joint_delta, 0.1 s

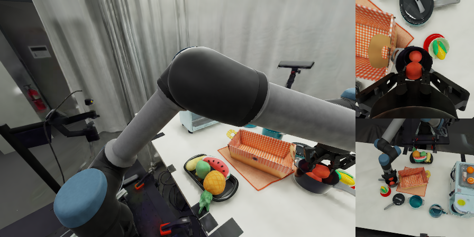R joints -216 -42 65 -113 -90 -63, 705 -355 105, 1 -1 -100, 45 -90 1, 38. Camera 105 -327 558, 49 73 -48, 80 -60 -10

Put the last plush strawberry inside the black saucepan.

R501510509483500501463
